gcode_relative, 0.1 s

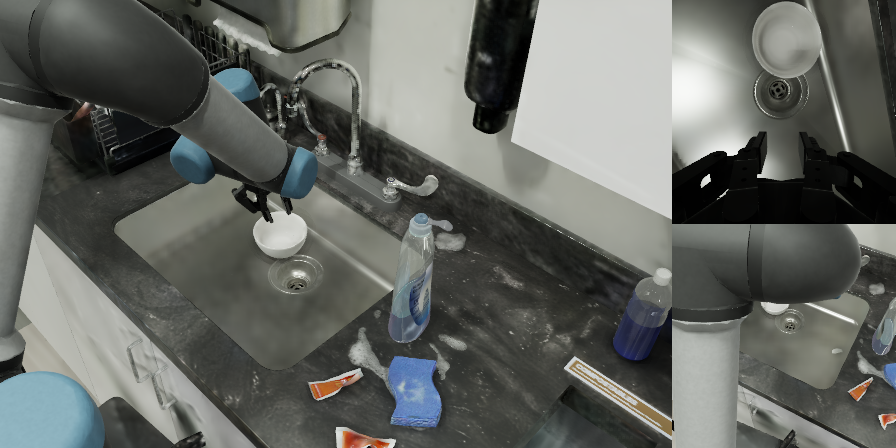R 570 289 63, 20 -7 -98, 91 -35 21, 30. Camera -64 -488 903, 54 52 -66, 70 -71 0

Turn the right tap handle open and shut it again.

G91 G1 X3.6 Y-2.5 Z2.0 A0.8 B-0.5 C-3.4 S29.9
